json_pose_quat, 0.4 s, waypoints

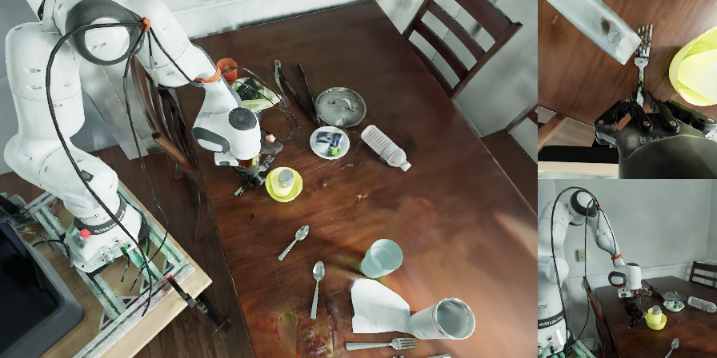R 387 -156 15, 0 0 -100, 8 -100 0, 30. Camera 47 -571 1066, 33 32 -89, 71 -70 2
{"arm": {"position": [0.387, -0.156, 0.015], "rotation": [0.002, 0.999, 0.042, 0.002], "gripper": 0.030}}

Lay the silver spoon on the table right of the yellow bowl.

{"arm": {"position": [0.347, -0.212, 0.066], "rotation": [0.001, 0.997, 0.081, -0.001], "gripper": 0.032}}
